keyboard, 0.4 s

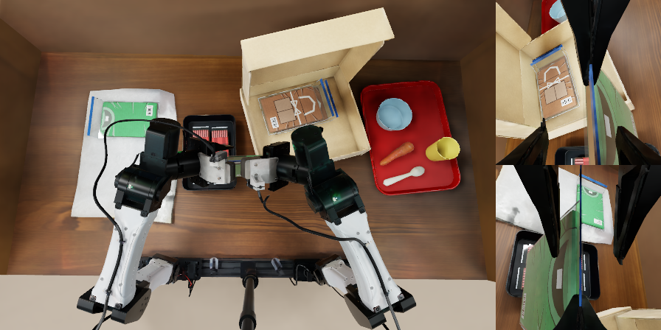R 5 696 143, -77 58 28, 0 -44 90, 1. L -48 696 150, 76 59 27, -1 42 -91, 45. Camera 1056, 0 98 18, 100 0 0

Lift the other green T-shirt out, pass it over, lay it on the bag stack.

R> x1 L> a1 r1 s1
